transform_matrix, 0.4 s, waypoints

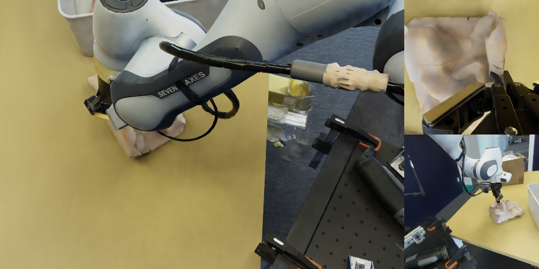R 726 63 96, 10 10 -99, 41 90 14, 8. Camera 352 368 1006, 21 -35 -91, -86 -52 0
matrix: -0.905 0.412 0.104 0.726 0.422 0.901 0.102 0.063 -0.052 0.136 -0.989 0.096; gripper: 0.008

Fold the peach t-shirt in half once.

matrix: -0.934 0.333 0.126 0.689 0.356 0.875 0.328 0.001 -0.001 0.351 -0.936 0.112; gripper: 0.000
